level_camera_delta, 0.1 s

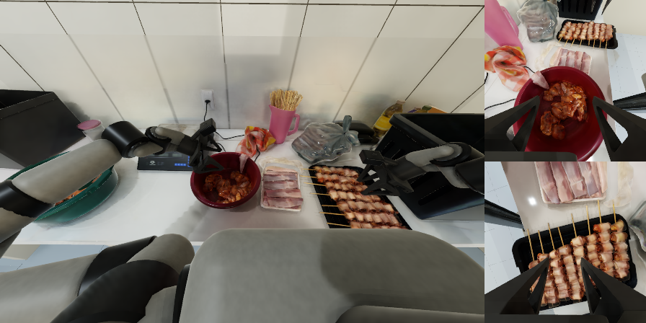R 407 376 260, -36 93 11, 30 1 95, 53. L -78 327 338, 78 61 14, 17 1 -99, 89. Base. Camera 539, 0 71 70, 100 -1 0

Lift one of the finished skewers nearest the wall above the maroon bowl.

R500500500500500500501 L500500500500500500500 B510502500
